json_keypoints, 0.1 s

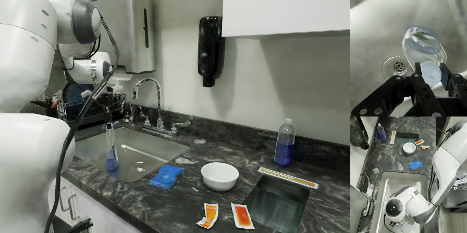R 555 407 79, 1 0 -100, 54 84 0, 31. Camera -113 -431 422, 80 53 -28, 55 -84 -1
{"arm": {"points": [554.4, 406.8, 199.3, 541.5, 385.0, 79.3, 569.4, 428.1, 79.4]}}

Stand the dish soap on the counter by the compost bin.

{"arm": {"points": [556.4, 407.7, 198.3, 550.4, 399.1, 78.4, 561.5, 416.2, 78.3]}}
